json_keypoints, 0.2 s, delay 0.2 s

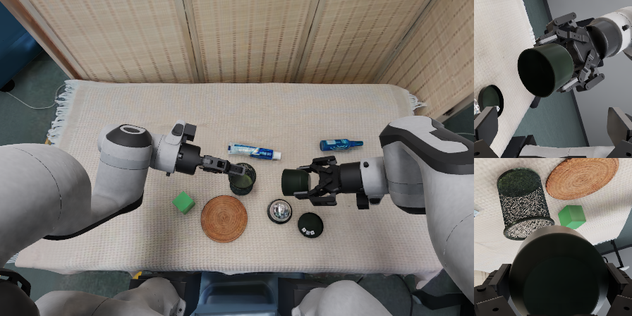R 339 -149 212, 2 86 -52, -96 17 24, 69. L 346 19 254, -11 -96 -26, -27 -22 94, 85. Camera 133 3 876, 37 3 -93, 6 -100 -1
{"right": {"points": [336.2, -251.7, 273.6, 381.1, -156.5, 200.8, 296.4, -141.5, 222.3]}, "left": {"points": [359.9, 134.1, 284.9, 332.1, 7.4, 303.0, 360.6, 30.6, 204.6]}}

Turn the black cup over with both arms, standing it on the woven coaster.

{"right": {"points": [382.6, -240.2, 262.8, 401.2, -124.4, 227.4, 352.7, -125.2, 233.0]}, "left": {"points": [347.4, 105.5, 256.6, 342.1, -19.2, 296.4, 352.4, -8.6, 192.5]}}
